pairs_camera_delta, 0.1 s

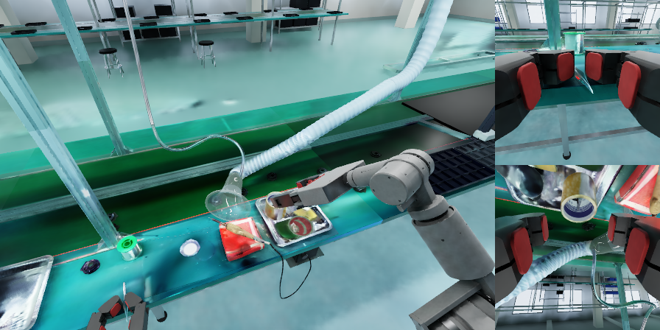R 150 103 855, -39 23 89, -81 38 -45, 106. L -377 403 717, -19 -55 81, 98 -9 17, 3. Base. Camera 789, -1 -77 -63

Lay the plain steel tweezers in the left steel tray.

R: rotation rx=+0.1 ry=+0.0 rz=+0.0 grip=-1 | L: position x=-3 y=-12 z=-10 rotation rx=-0.1 ry=-0.3 rz=-0.1 grip=-3 | base forward=+0 left=+0 turn_left=+0.0
